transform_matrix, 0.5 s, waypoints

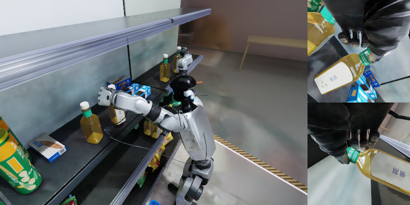R 305 -387 606, 100 -3 -6, 3 99 -14, 23, tips 0 -82 142, -2 -119 140, 8 -81 91, 20 -85 88, 33 -89 77. L 232 312 608, 25 -80 -54, 93 35 -9, 23, tips -34 101 112, -31 137 111, -15 99 72, 1 101 74, 16 98 65. Camera -249 661 953, 49 -66 -57, -80 -60 0
right matrix: -0.068 0.025 0.997 0.305 -0.137 0.990 -0.035 -0.387 -0.988 -0.139 -0.064 0.606; gripper: 0.023; thumb: 0.000 -0.082 0.142; index: -0.002 -0.119 0.140; middle: 0.008 -0.081 0.091; ring: 0.020 -0.085 0.088; little: 0.033 -0.089 0.077
left matrix: -0.261 0.932 0.250 0.232 0.484 0.350 -0.802 0.312 -0.835 -0.089 -0.542 0.608; gripper: 0.023; thumb: -0.034 0.101 0.112; index: -0.031 0.137 0.111; middle: -0.015 0.099 0.072; ring: 0.001 0.101 0.074; little: 0.016 0.098 0.065

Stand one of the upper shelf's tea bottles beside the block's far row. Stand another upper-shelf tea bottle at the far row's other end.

right matrix: -0.058 0.026 0.998 0.303 -0.160 0.986 -0.035 -0.384 -0.985 -0.162 -0.053 0.614; gripper: 0.000; thumb: 0.000 -0.081 0.142
left matrix: -0.244 0.931 0.273 0.230 0.490 0.361 -0.794 0.313 -0.837 -0.060 -0.544 0.614; gripper: 0.000; thumb: -0.034 0.100 0.113
